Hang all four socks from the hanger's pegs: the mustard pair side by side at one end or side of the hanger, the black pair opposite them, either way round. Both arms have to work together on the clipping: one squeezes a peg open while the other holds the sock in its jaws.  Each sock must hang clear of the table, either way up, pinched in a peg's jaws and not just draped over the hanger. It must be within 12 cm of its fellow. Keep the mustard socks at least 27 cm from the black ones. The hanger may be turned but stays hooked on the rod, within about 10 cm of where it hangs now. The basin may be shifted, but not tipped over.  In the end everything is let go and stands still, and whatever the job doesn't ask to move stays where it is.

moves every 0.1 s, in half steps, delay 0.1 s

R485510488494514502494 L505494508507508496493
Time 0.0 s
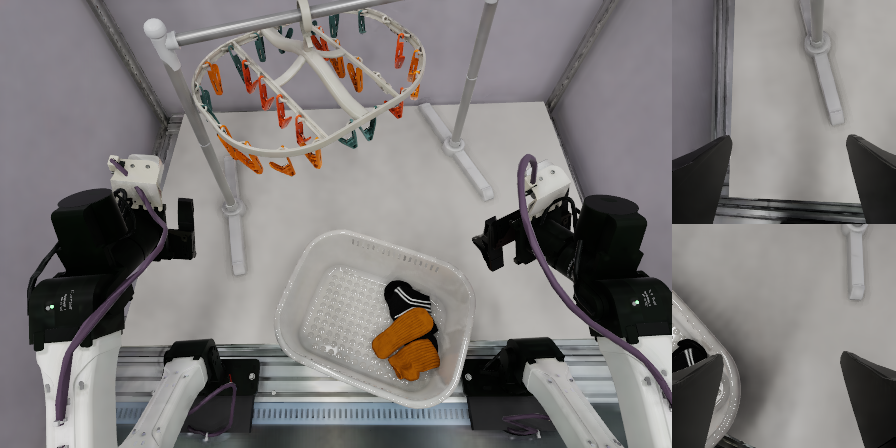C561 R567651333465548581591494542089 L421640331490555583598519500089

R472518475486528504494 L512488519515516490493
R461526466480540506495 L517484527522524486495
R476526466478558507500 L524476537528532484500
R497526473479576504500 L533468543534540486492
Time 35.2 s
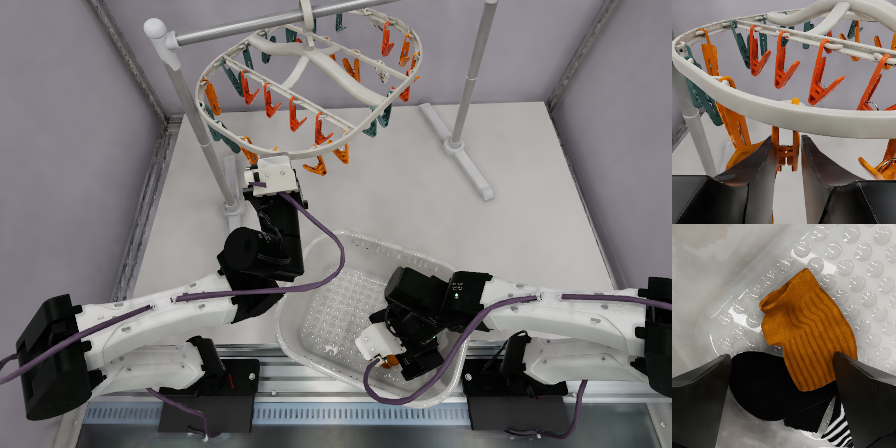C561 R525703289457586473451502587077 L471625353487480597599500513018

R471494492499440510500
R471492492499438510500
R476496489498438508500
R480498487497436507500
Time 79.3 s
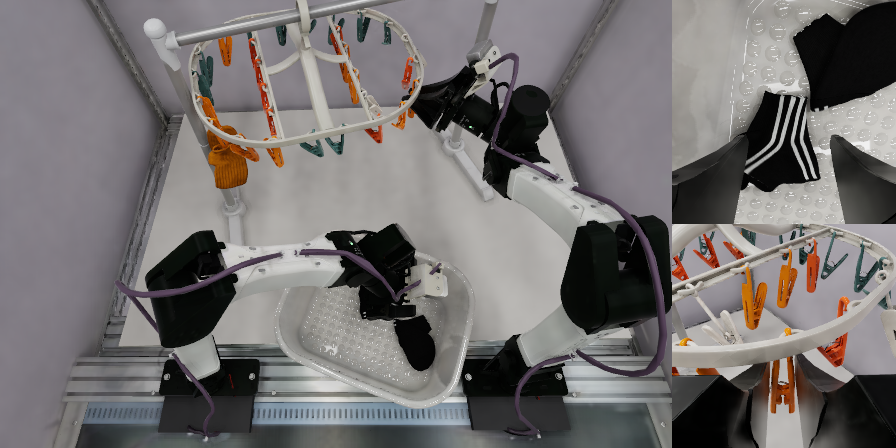C561 R531627392421481558559500581015 L524700314553585493489498401063

L503496501
hold
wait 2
L508516502500512500500
L516530502500524500500
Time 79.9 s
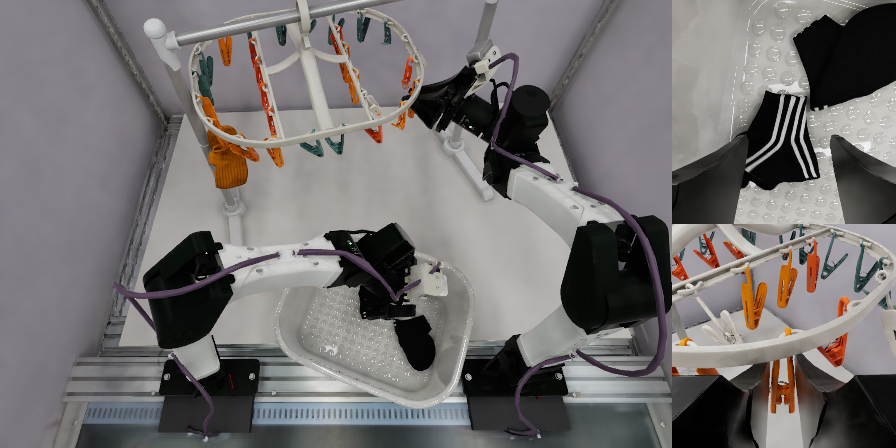C561 R531627392421481558559500581015 L524699314553584493489499401063

L516532502500524500500
L518542505498524501500
L520536509500520500500
L524530511501518497500
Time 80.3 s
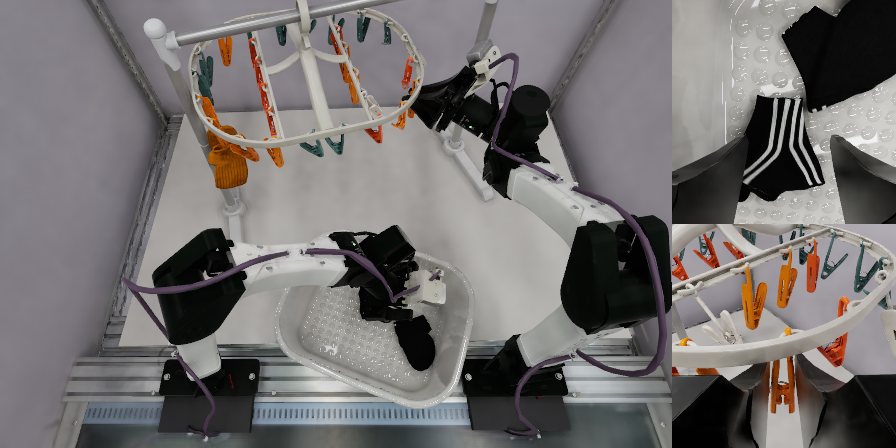C561 R531627392421481558559500581015 L524704313551585487479497402063

L525524510501512494500
L526520512503508493500
L526518512502506492500
L524520511501504494500
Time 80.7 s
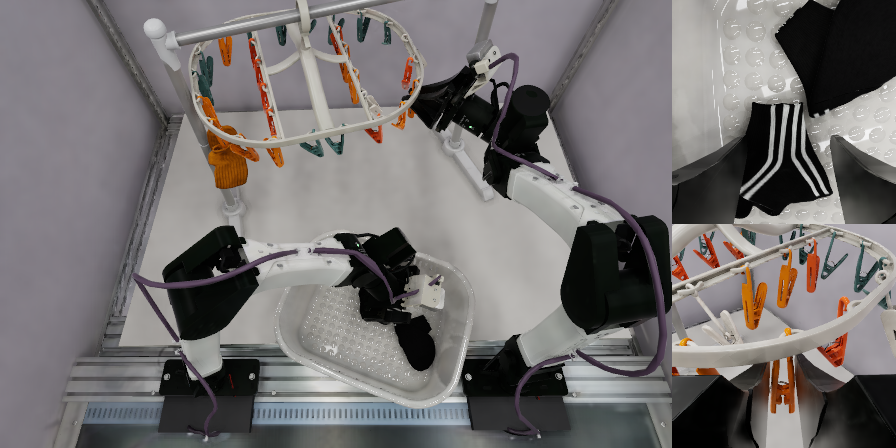C561 R531627392421481558559500581015 L525707313550585484474498403063

L517526508
L514530507
L512526507
L510522505
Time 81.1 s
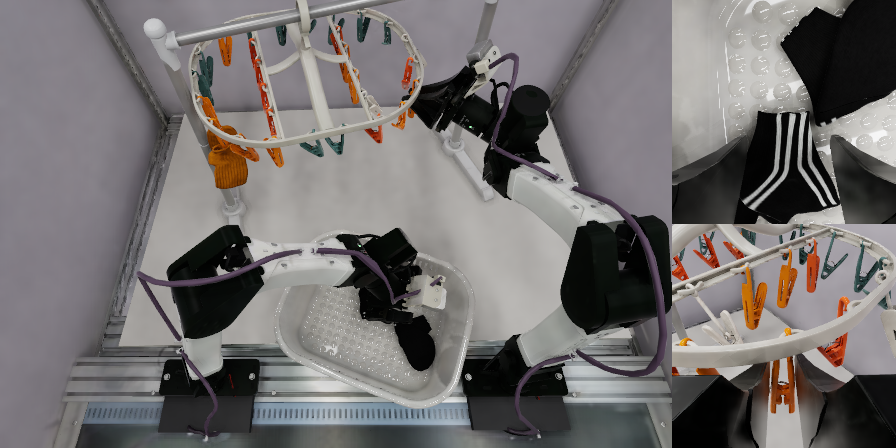C561 R531627392421481558559500581015 L526708314551584485473499404063

L508520505
L505520504
L504520502
L504520502
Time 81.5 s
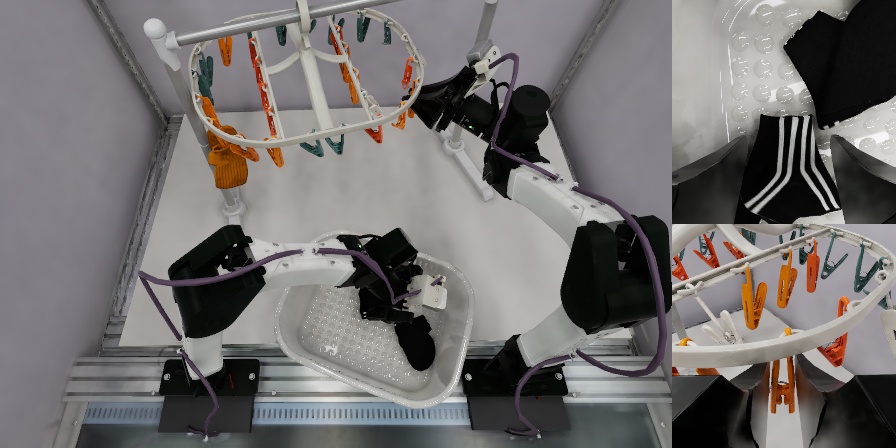C561 R531627392421481558559500581015 L527709314552584485473499404063

L504518502
L503512501
L503502501
hold
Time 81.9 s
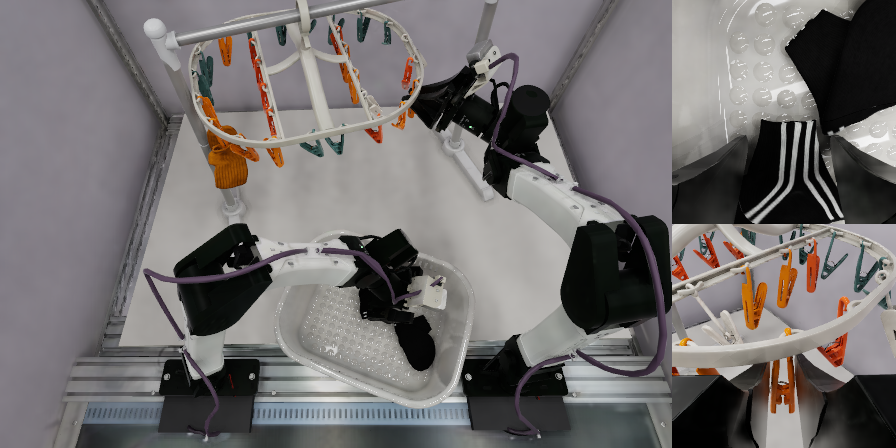C561 R531627392421481558559500581015 L527711314552584484473499404063

hold
hold
L500502500500500500485
L500502500500500500485
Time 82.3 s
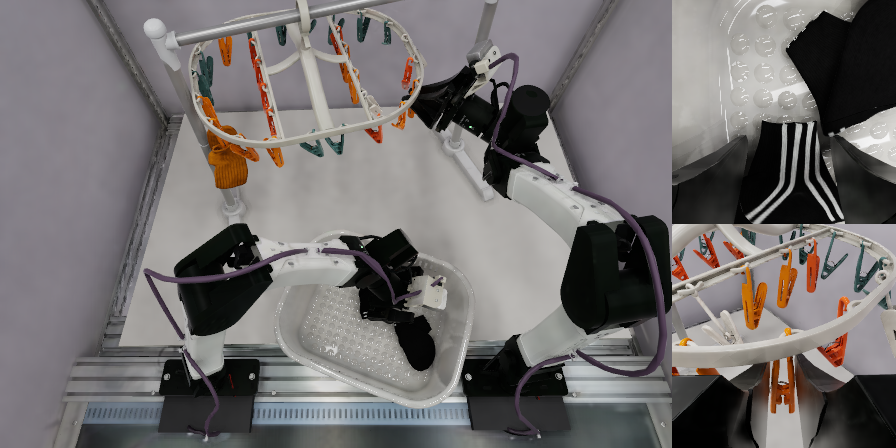C561 R531627392421481558559500581015 L527711314552584484473499404062

L497502499498500501488
L495502496
L495502496
L495502496
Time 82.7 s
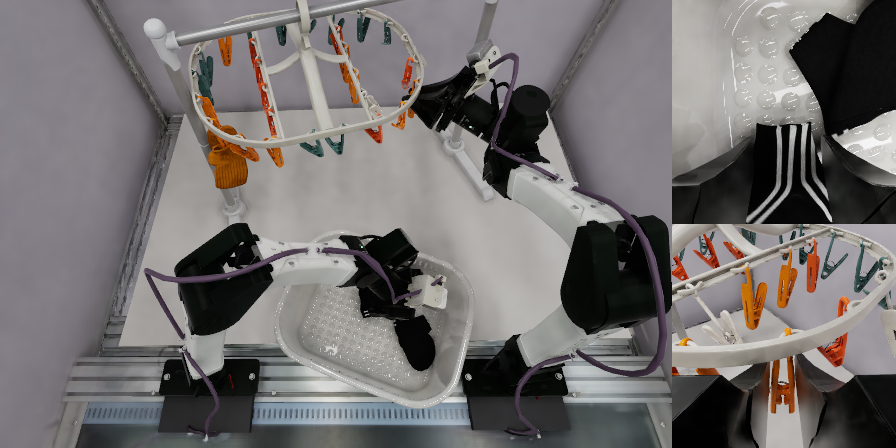C561 R531627392421481558559500581015 L528711315553584484473499404049

L496502498
L495502496499500503484
L496502498499500503484
L495502496499500503489
L495502496499498503491
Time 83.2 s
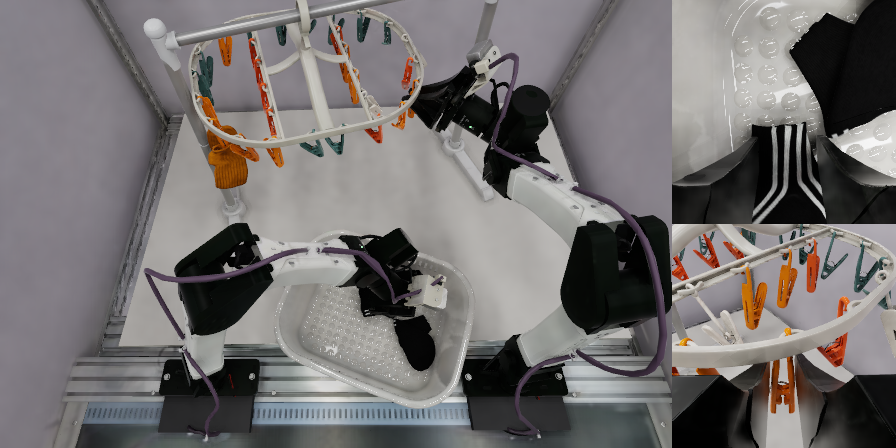C561 R531627392421481558559500581015 L528711315553583484472499404042

L496502498499498503492
L496502498499498503492
L496502498499500503479
L496502498
L496502498
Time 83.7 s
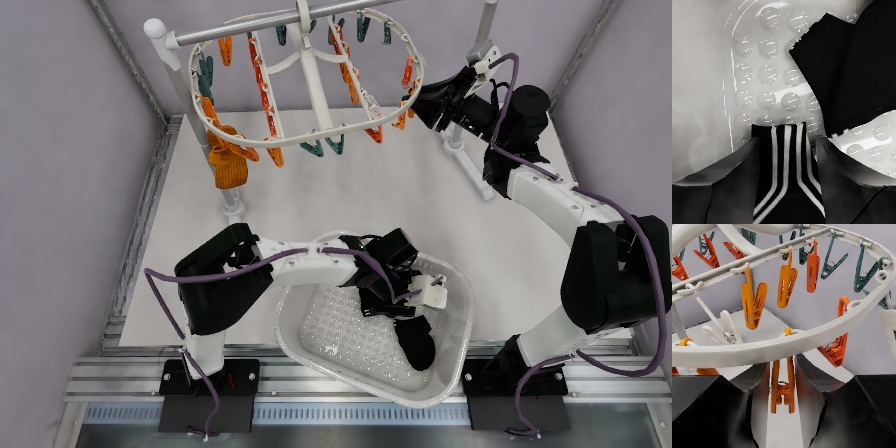C561 R531627392421481558559500581015 L528711315553583484472499404041

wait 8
L493472497
L490442495
L490436495
L495408503502492489490
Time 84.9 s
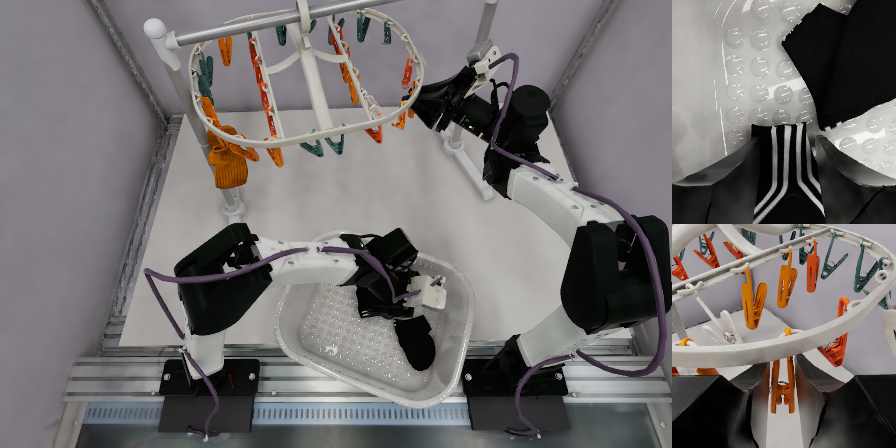C561 R531627392421481558559500581015 L525711313548586482473495404040

L507382515507484474490
L520384520511484469490
L520378528511476462490
L509386532508468461490
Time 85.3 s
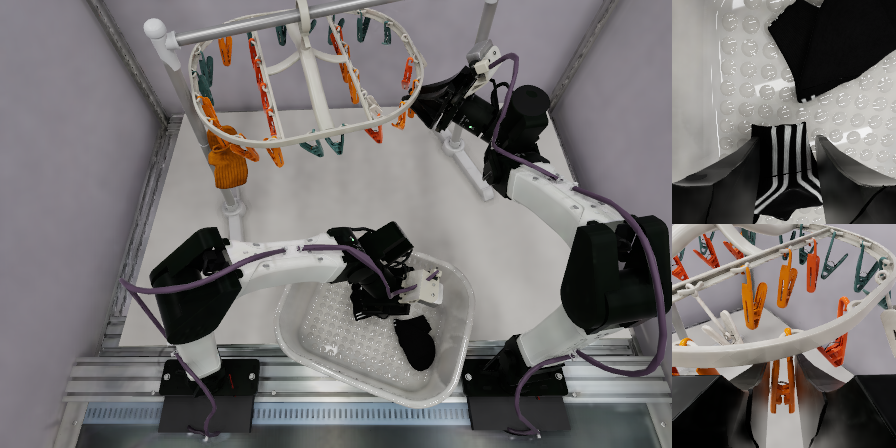C561 R531627392421481558559500581015 L522700312551584484477495403040

L503412531506470468490
L507402536506466461490
L514390541509464454490
L516406535509470459490
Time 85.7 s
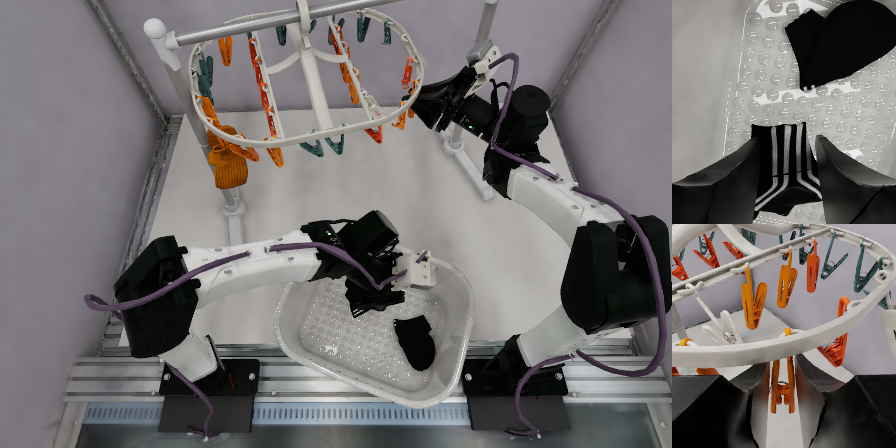C561 R531627392421481558559500581015 L519690314559580490492494401040

L514396541513466454490
L515392542514464451490
L506396546520458449490
L502390551526456445490
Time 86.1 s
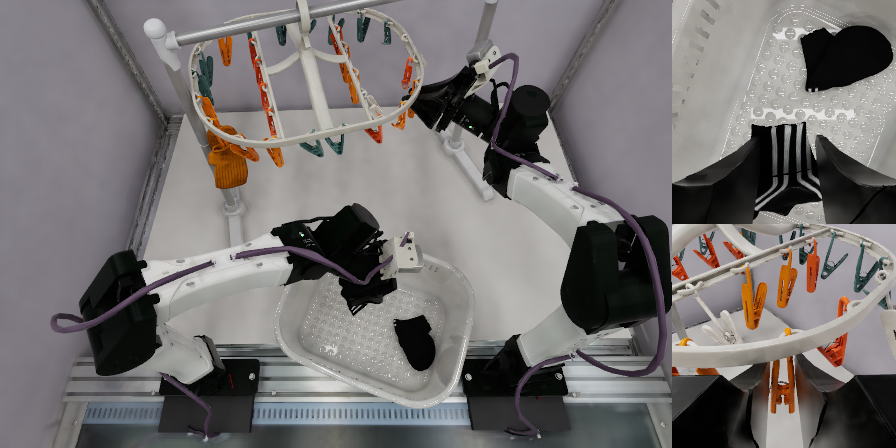C561 R531627392421481558559500581015 L516682316568573501507494400040

L503394553531454442490
L500398555534454442490
L499400558536454441490
L499398558538454440490
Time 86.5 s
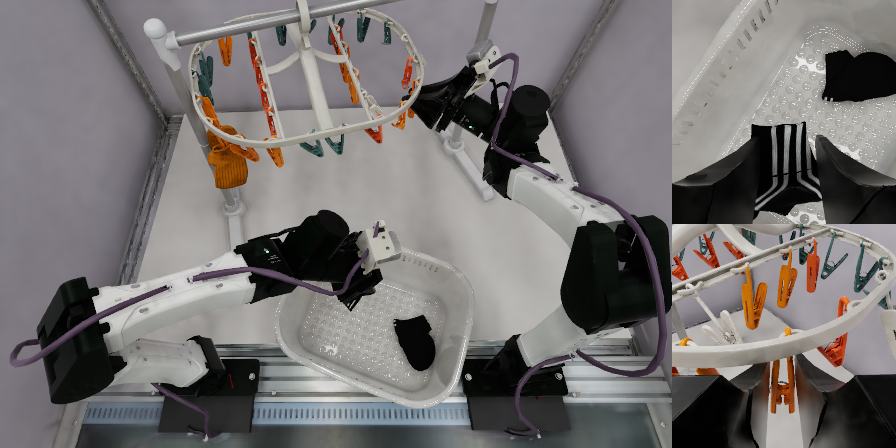C561 R531627392421481558559500581015 L512675319576562521527500404040

L498396556537454438490
L497390554538454437490
L496386553538454437490
L492384550538454437490
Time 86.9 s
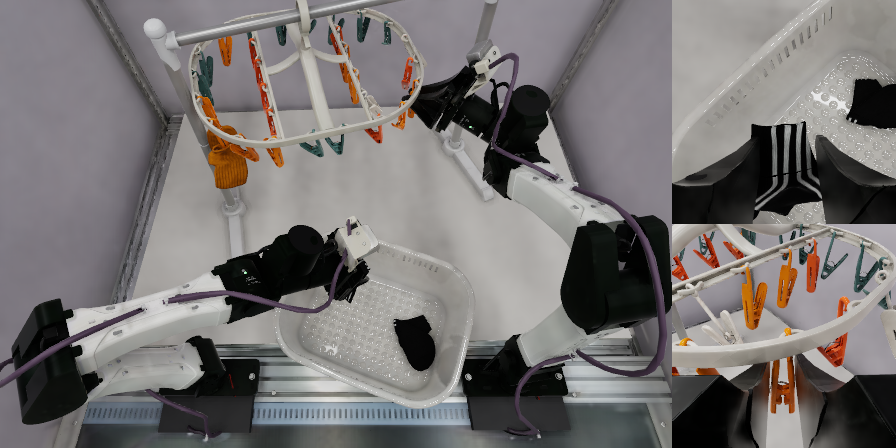C561 R531627392421481558559500581015 L507672323577547542545504411040

L486382549538452437490
L484380549537452436490
R497500476497498502490 L488382555539452435490
R496500453495494503490 L490382561540452434490
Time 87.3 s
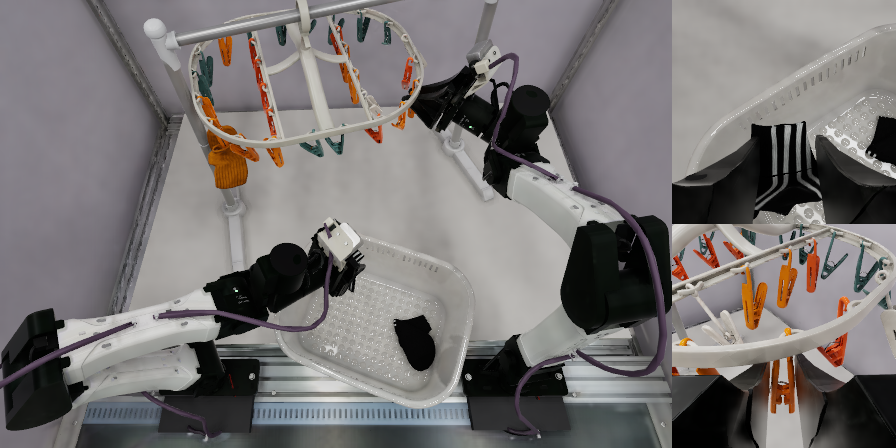C561 R531627392421481558559501581015 L505666328573530561562507422040

R490500433493492504490 L507390577544454436490
R490496428494492506490 L520396587548456438490
R484498432493492504490 L532396594554458439490
R482502435492492505490 L532394594558460442490
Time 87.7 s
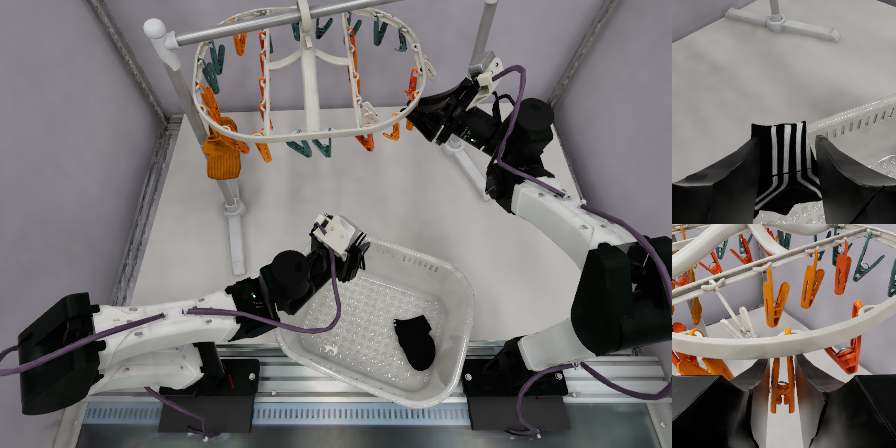C561 R529626382419481555556503583015 L507664337564511576576506436040

R486502457493494504490 L514378570551468443490
R495504477495498503490 L500356548547476444490
R503506498 L490346528539484446490
R491510487494500502490 L494358532539488449490
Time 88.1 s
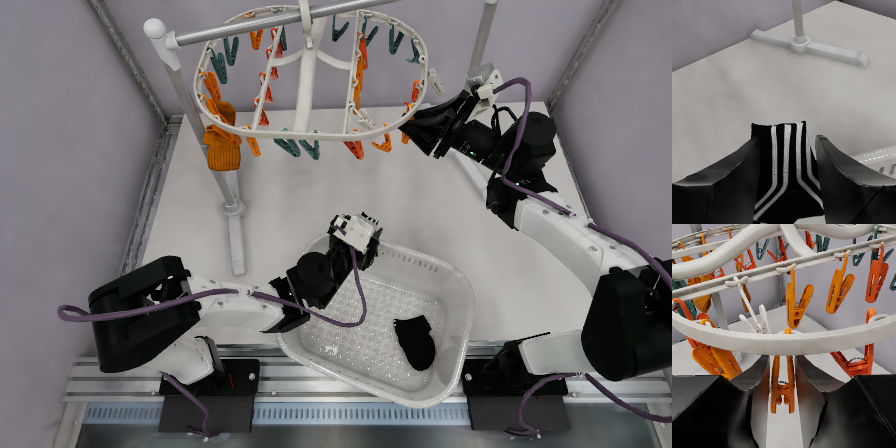C561 R526625374417480552552506585015 L512667346556497583583509445040

R481508470492498503490 L503382541537490455490
R470508453491496504490 L508398550538490456490
R467504452491496504490 L508406542539494461490
R477502467492500503490 L501398528539498461490
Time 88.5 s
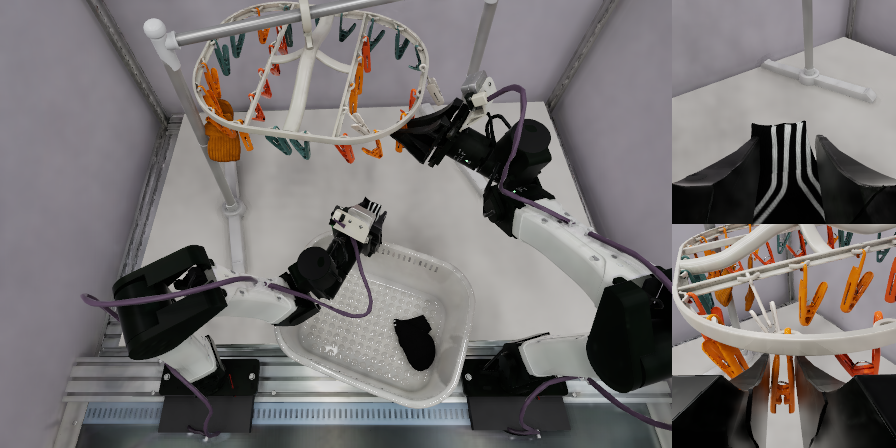C561 R523626369416481550550508587015 L514663352551486585586507449040

R481506479492502503490 L497386514534500461490
R484508486492502503490 L493382504529500464490
R485508488492502503490 L493388500527500468490
R489506490494502502490 L490400499523500473490
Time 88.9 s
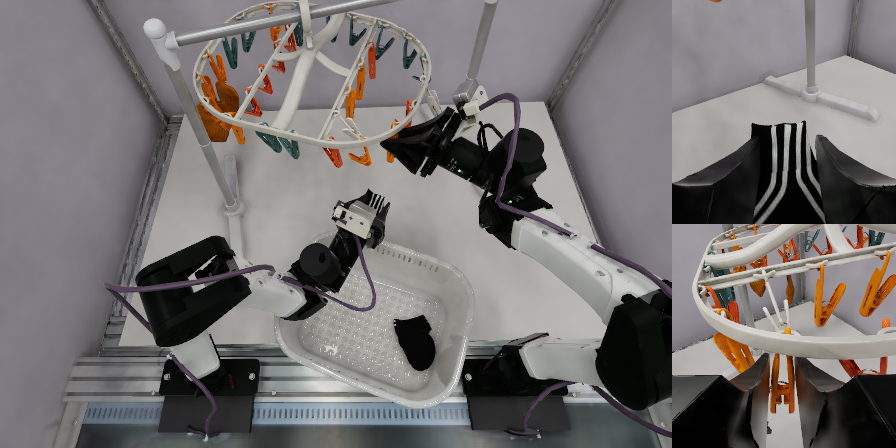C561 R518626364415481549548511587015 L516661355550479584586505450040

R490504492 L489404498522500474490
R490502492497502502490 L487404499522498474490
R490504492 L488402500522498474490
R489504490497500502490 L488400500522498474490
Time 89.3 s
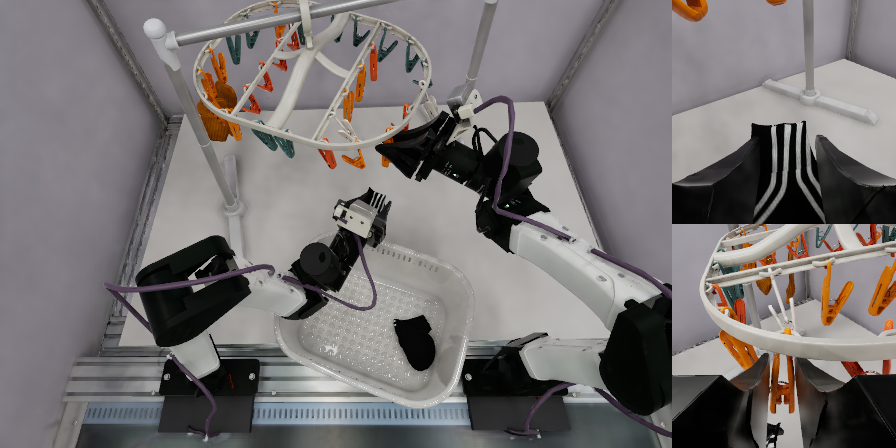C561 R516626362415481549547513587015 L516660355550478584586505450040

R490502492 L486402500522498474490
R494502494 L484406498520498475490
L484408498520498475490
L484408498520498475490
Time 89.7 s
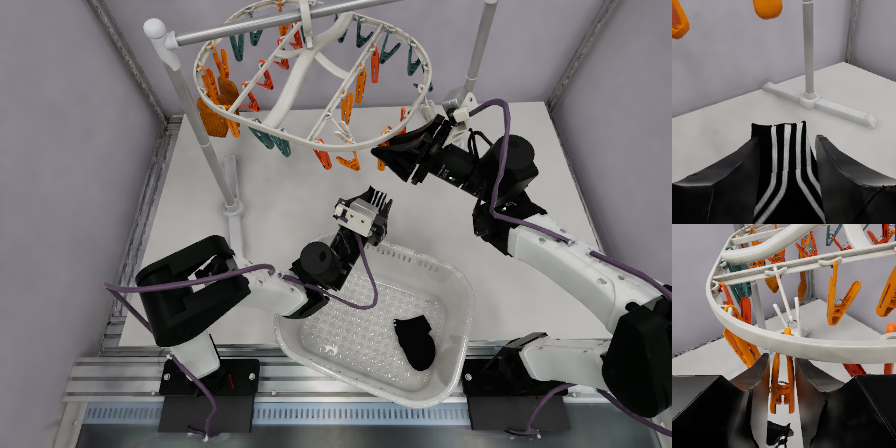C561 R515626360415481548547513587015 L517659356550477583586505450040

L484408498520498475490
L484408498520498475490
L484412498518498476490
L488430496516500480490
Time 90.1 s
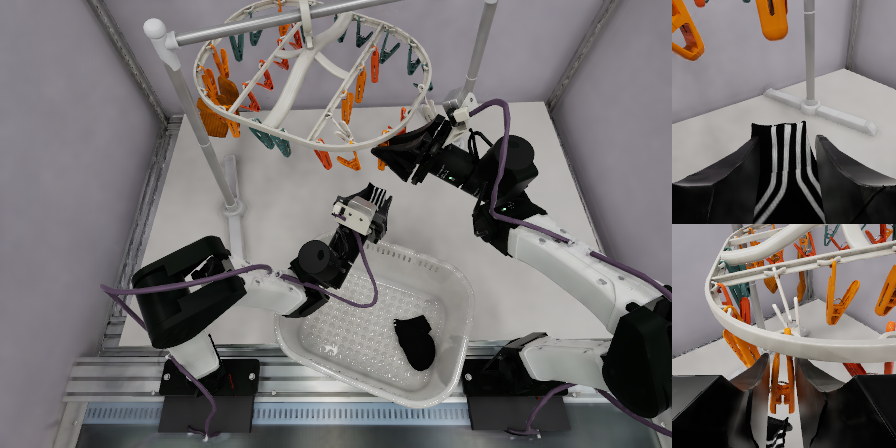C561 R515626361415481549547514587015 L516654356549473583587504450040

L492458495510500486490
L496482498506500491490
L499496498
hold
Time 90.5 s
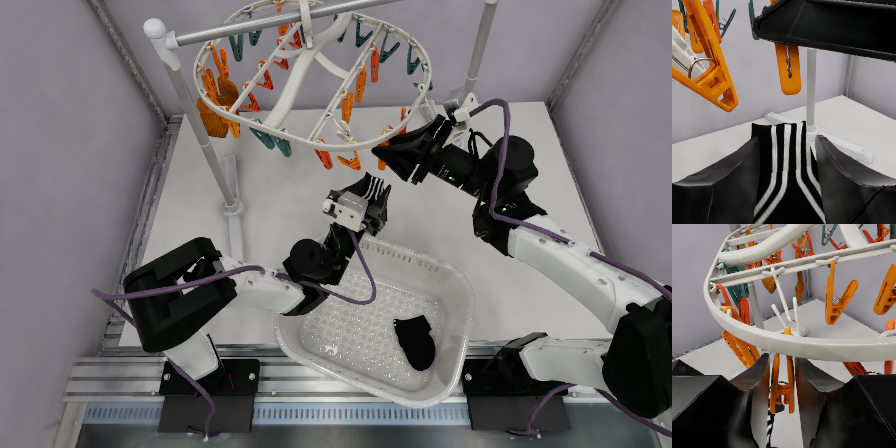C561 R515626361415481550548514587015 L515646355546464581587500451040

L503510501
L504514502
L506516501
L506514501
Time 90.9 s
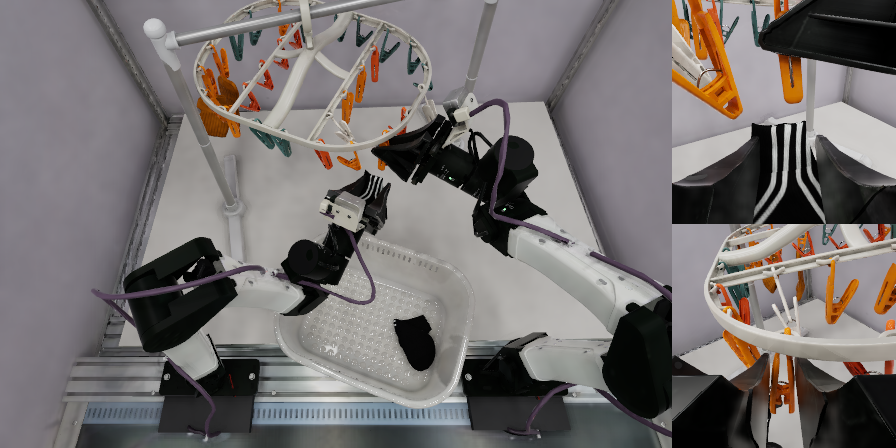C561 R515627361415481550548514587015 L514645355545463581587499451040

L504512502
L503506501
L503504501
L502504499
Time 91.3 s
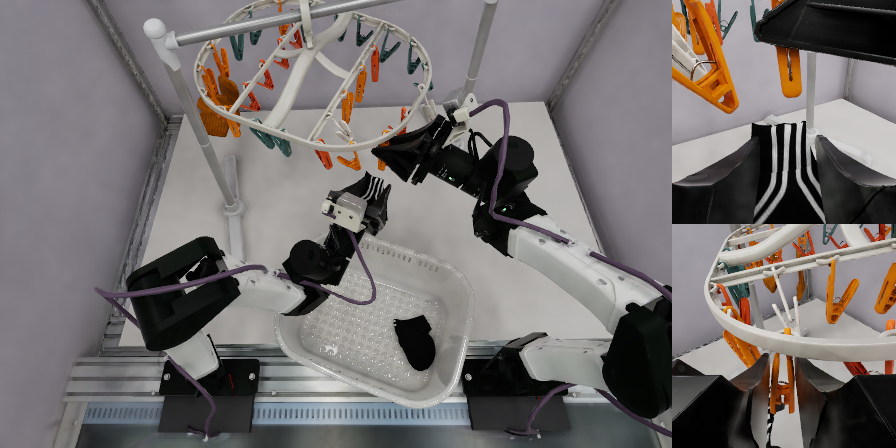C561 R515627361415481550548514587015 L515646356546464581587499451040

hold
L506500501
L509494503
L512490504
L512490504
L509490503
L507486503
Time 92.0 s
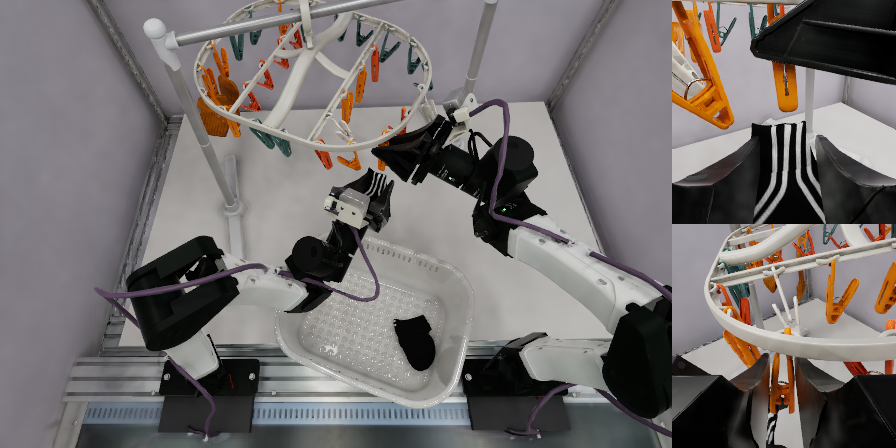C561 R515627361415481550548514587015 L516644356545463581587499451040

L504482502
L501476502
L497468499
L494462499
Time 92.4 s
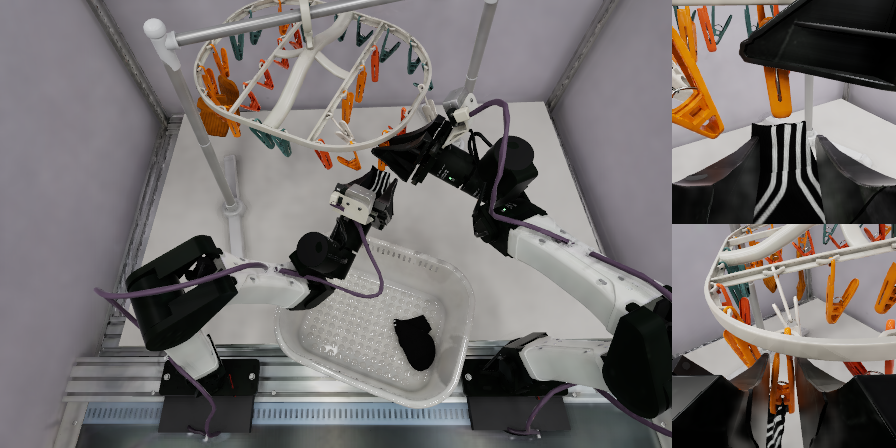C561 R515627361415481550548514587015 L518644357546465582587500451040

L492462498
L493468497
L493472497
L493472497
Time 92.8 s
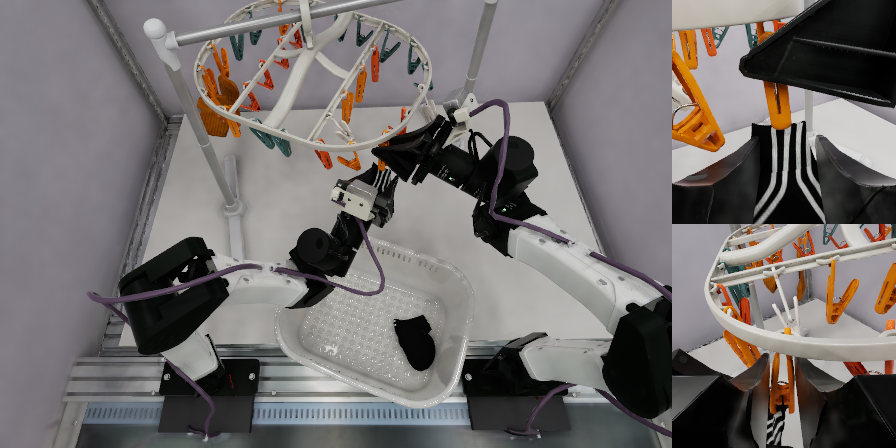C561 R515627361415481550548514587015 L518642358547466582587501451040

L492472495
L492472495
L492472495
L492474495
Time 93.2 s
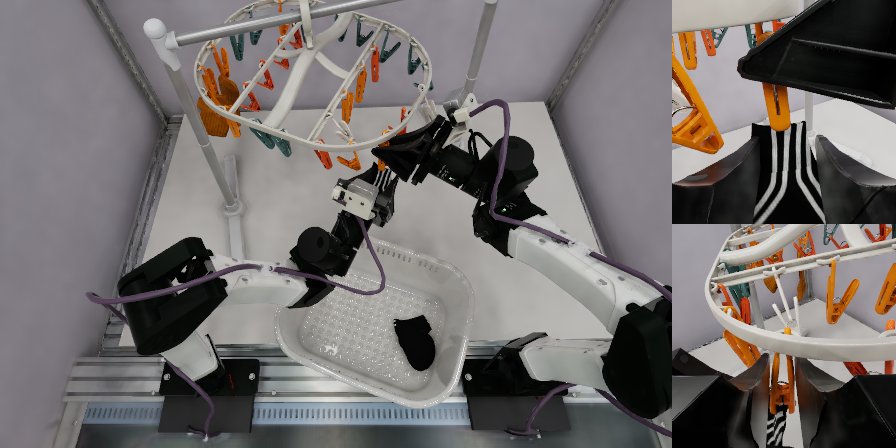C561 R515626361415481549548514587015 L518642358547467582587502451040

L493476497503500493490
R502504503 L493478497503500493490
R500506504 L494480499503500493490
R500506504 L496482498503500493490
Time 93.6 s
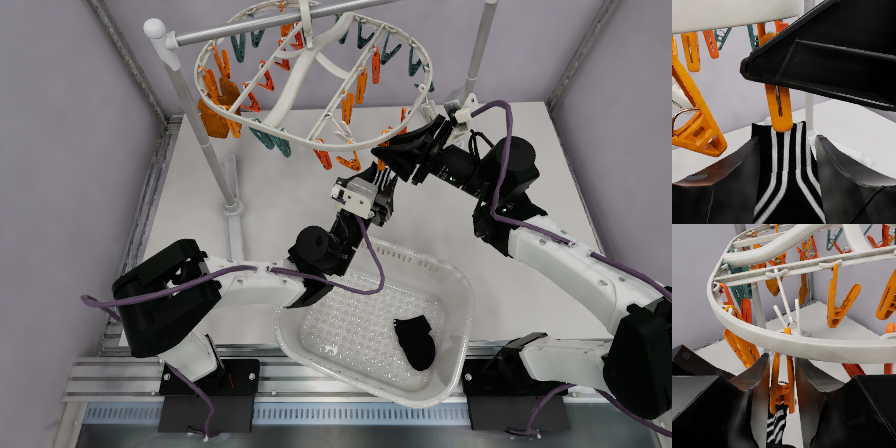C561 R515626360415480548547513588015 L518641357547467582587502451040

R502506506 L496484498503500493490
R502506506 L496484498503500493490
R502506506 L497484499504500495490
R502506506 L497484499504500495490
R500506504 L496484498504500495490
R500506504 L498484497504500495490
R500506504 L498486497504500495490
R500506504 L497484499503500493490
R500506504 L497486499503500493490
R500506504 L497486499
R500506504 L499486498
R500506504 L497486499
R500506504 L497486499
R500506504 L499488498
R500506504 L499488498
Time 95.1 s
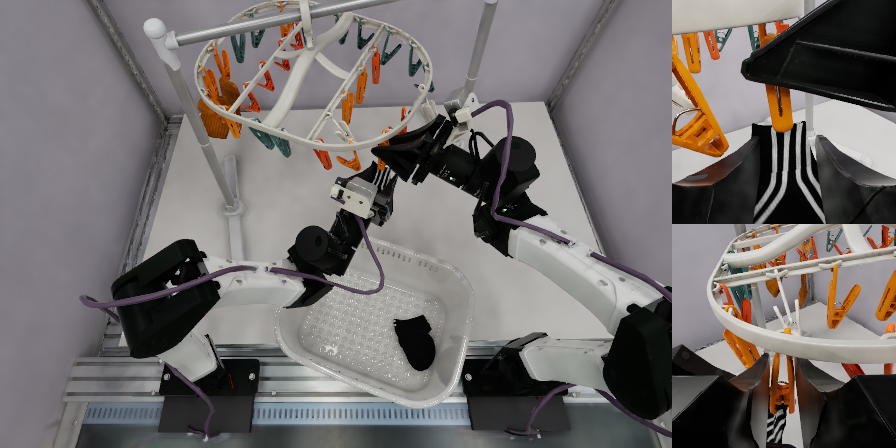C561 R515625360415480548547513587015 L518641357547467582587502451040

R502508503 L499490498
R501510502 L498494501
R500510500
R496508498
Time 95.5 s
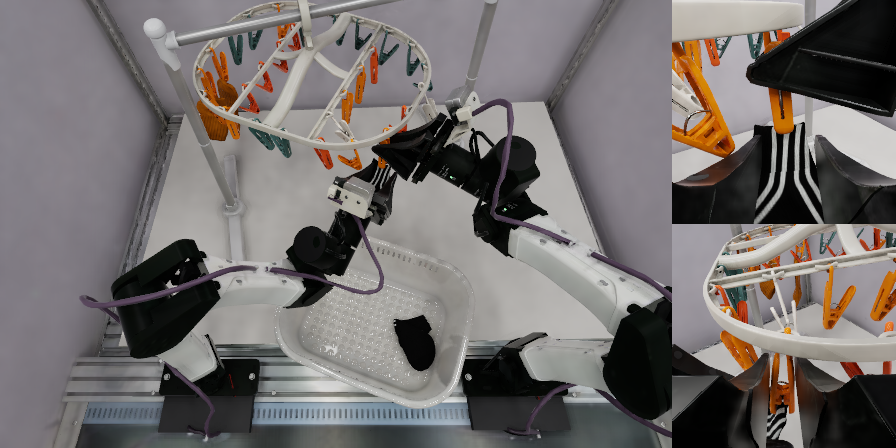C561 R515626361416480550548514587015 L517638357545463581587499451032

R497500495 L506522501495500510494
R497492492506496501490 L512552504489502519500
R499492491506496501490 L512552504489502519500
R499492491506496501490 L500500500500500500500
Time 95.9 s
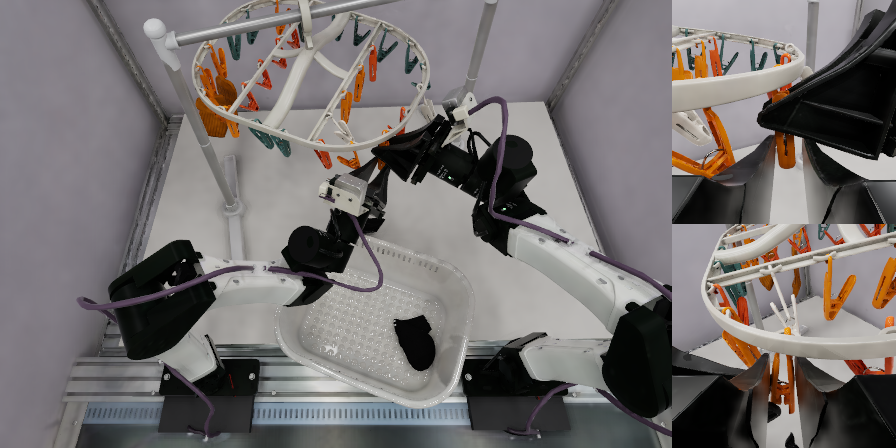C561 R515627361416482551549516586015 L516633357543458580587496451020

R498492494506496501490
R498492494506496501490
R498492494506496501490
R498494494
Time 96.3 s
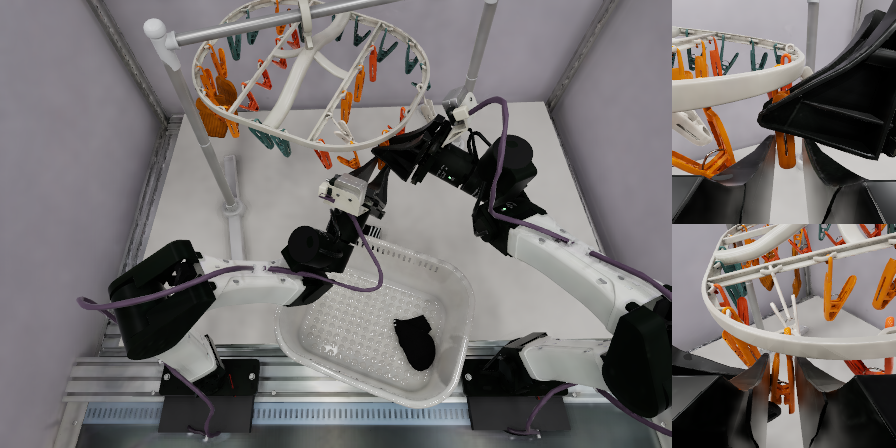C561 R515627361416482551548516586015 L516632356543457580587495451020

R498494494
R501496497 L501504502
L501506502
L501506502
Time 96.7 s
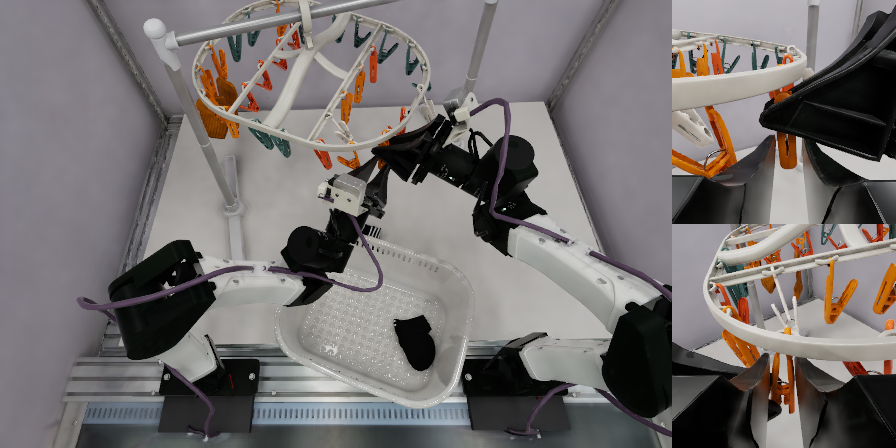C561 R515626361415481549547515587015 L516632356542457580587495451020

L503506501
L503506501
L503506501
L493518485
L483530470
L473544458
L470558450
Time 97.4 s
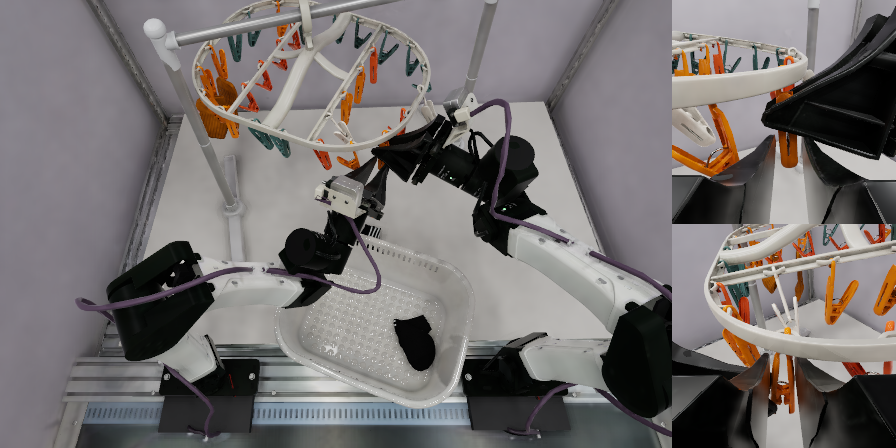C561 R515627361415481549547514587015 L515632354542455579587494450020

L474576455483498518519
L472588461472498530519
L472592463463498538534
L475610469455498545521
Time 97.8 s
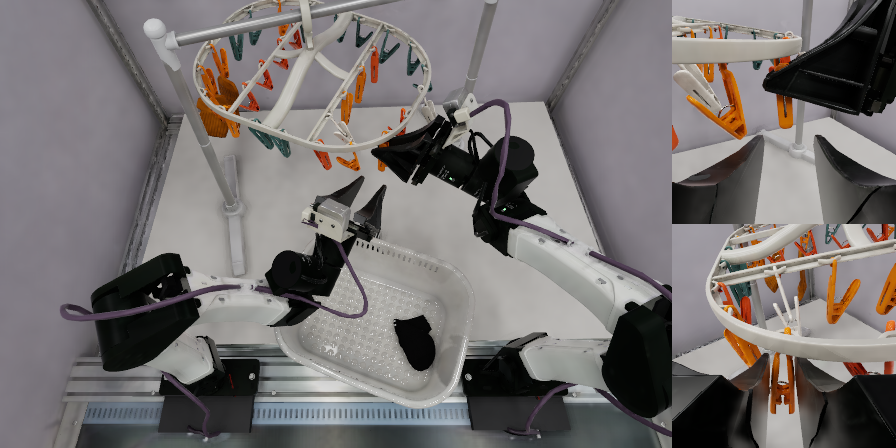C561 R515627360415481549547514587015 L510635346544458580586493449041

L488642477446500553523
L501650490454500554510
L500662493450500559507
L500668493447500558500
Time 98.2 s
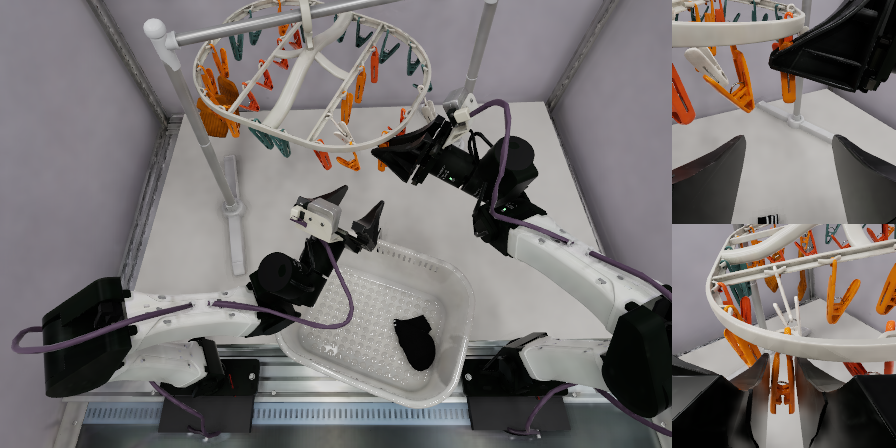C561 R515627360415481549547514587015 L507639342548475584585492448067

L498666489442500558500
L496650491444500553500
L497632492448500545500
L495618492455500541500
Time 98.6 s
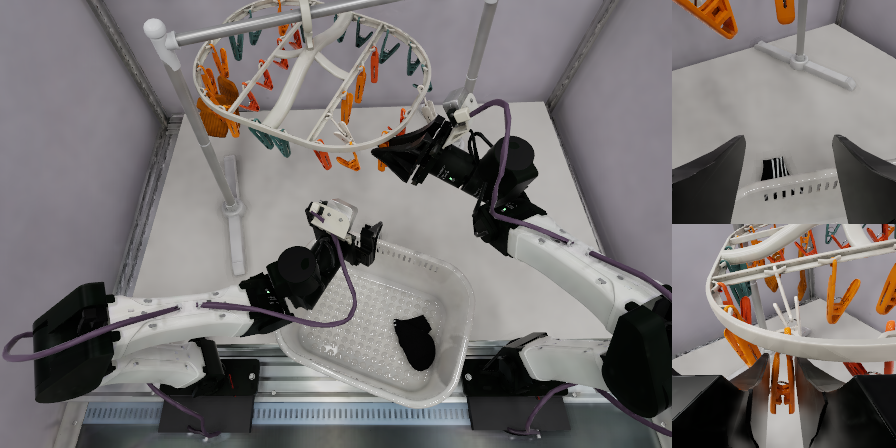C561 R515627360415481549547514587015 L508654341552502585585496448067

L492600491465500534500
L490590495470500531500
L489582498473498529500
L490578499475498528500
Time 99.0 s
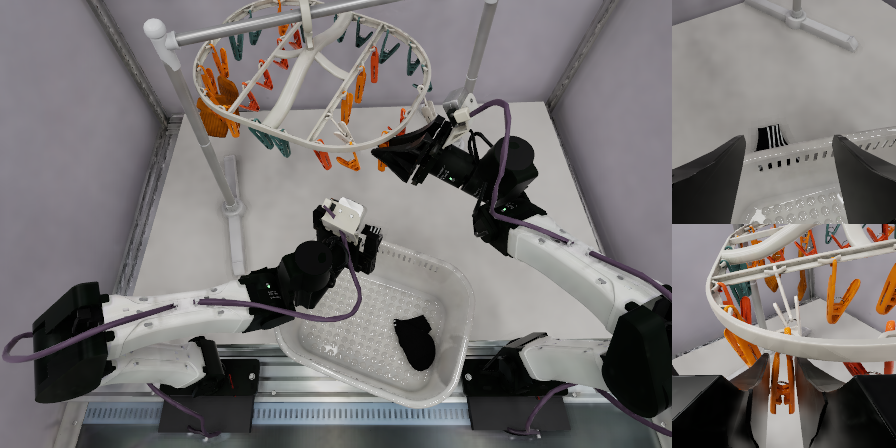C561 R515627360415481549547514587015 L508661339553518583584497447067

L491574501477498527500
L490574499478498526500
L488572500478498526500
L488570500479498523500
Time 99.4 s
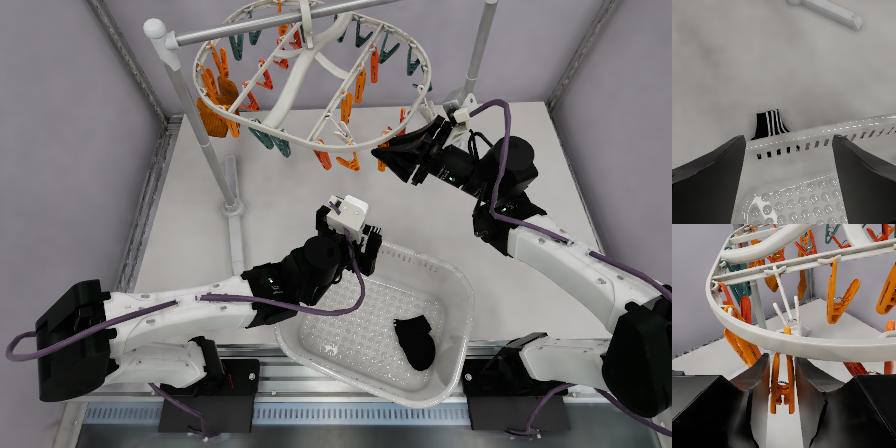C561 R515627360415481549547514587015 L508665339552528581584497446067

L488560500482498521500
L488554500486498519500
L488548500490498518500
L489544502492496517500
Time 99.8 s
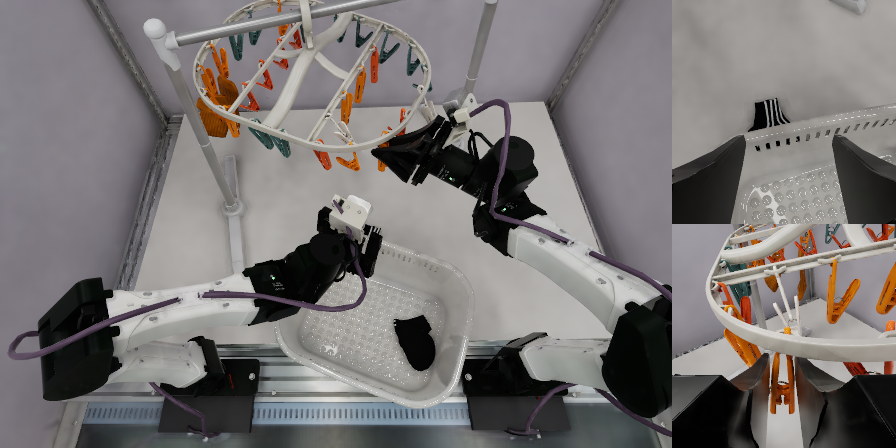C561 R515627360415481549547514587015 L508668339552533579584496446067

L489542502492496517500
L489542502492496517500
L488536503493496514500
L488524503497496509500
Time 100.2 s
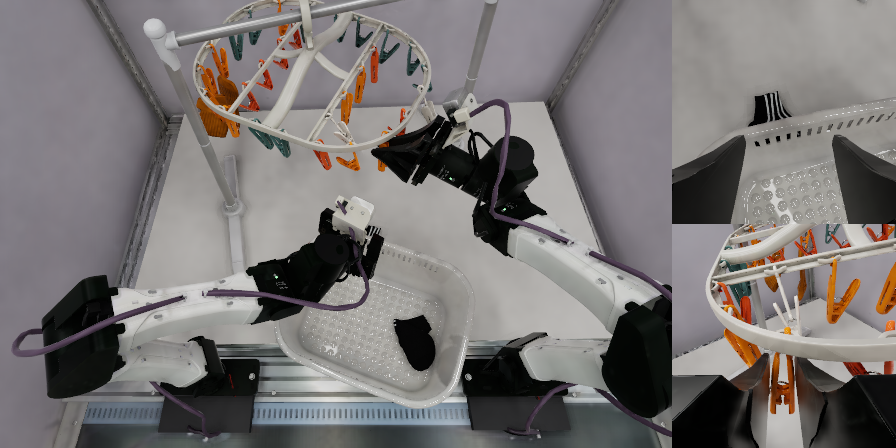C561 R515627360415481549547514587015 L508671339550537578584499446067

L492508503
L497500502
hold
hold
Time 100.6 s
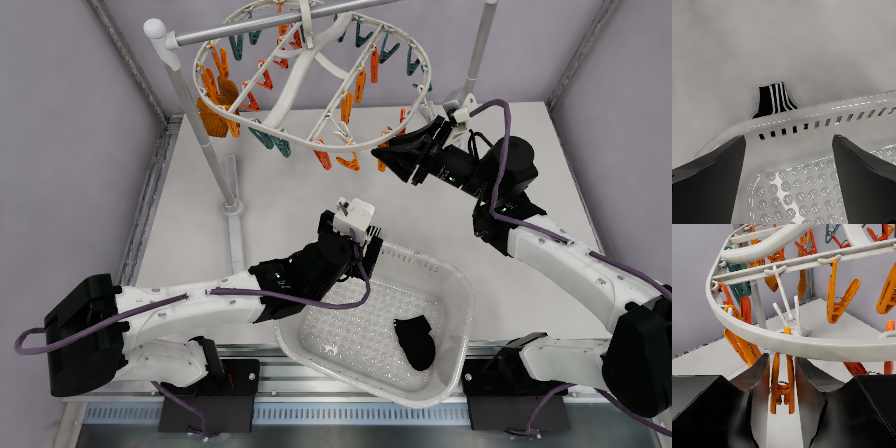C561 R515627360415481549547514587015 L507673339548540578585501447067

hold
hold
hold
hold
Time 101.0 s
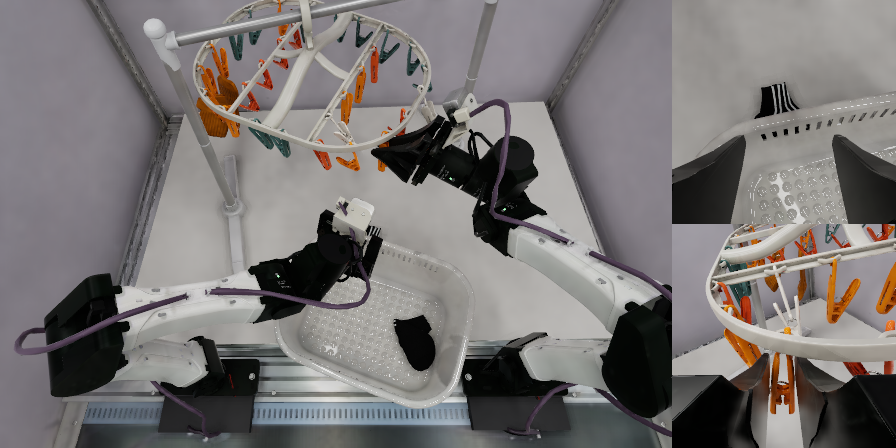C561 R515627360415481549547514587015 L507673339548540579585501448067

R505482492494502494490
R512468485486502490490
R518450479480500484490
R520440475481500481490
R516448478481500481490 L517508522498494501500
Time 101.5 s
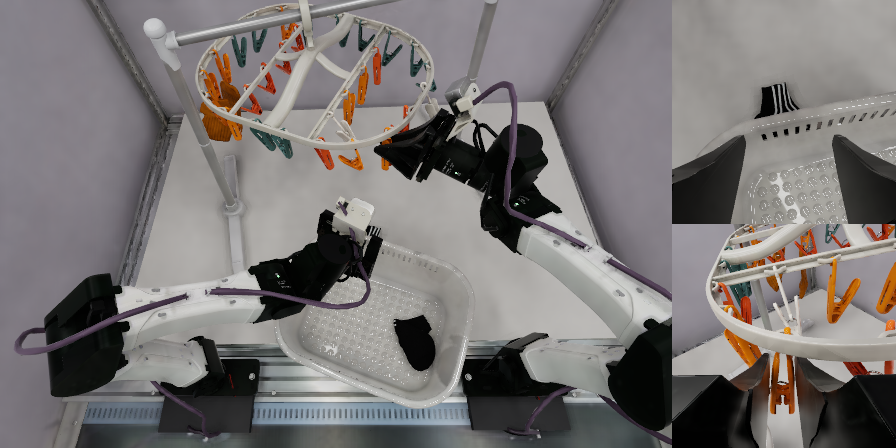C561 R516622358414488550548518586015 L507673339548540579585501448067

R512468482478500481490 L532514546497488502500
R511484488477500479490 L543520567497482502500
R511490491478500481490 L545514578497478499500
R507500496483500485490 L543508577498478497500
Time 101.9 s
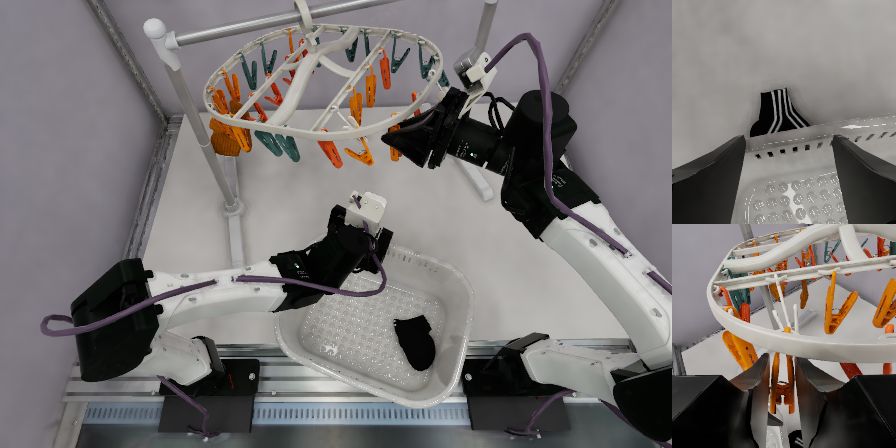C561 R518612355414498550549521585015 L511678345542544580588503452067

R503512501487500491490 L544506579498476494500
R500520504491500494490 L535520573487480501500
R499516506495498496490 L529532567475482506500
R498508504 L519542559465486513500
